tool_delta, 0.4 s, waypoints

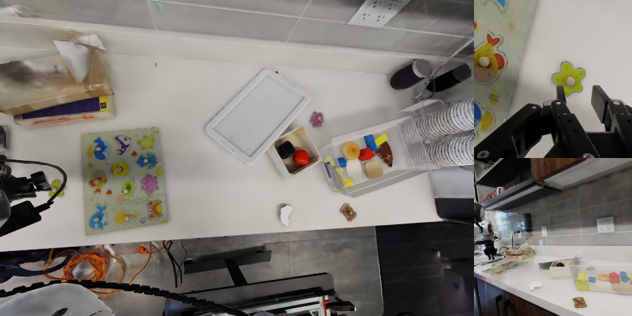R -405 628 10, 1 100 -1, -90 1 -44, 32. Camera 700, 16 97 17, 99 -17 0

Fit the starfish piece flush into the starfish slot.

R498499553500499500499
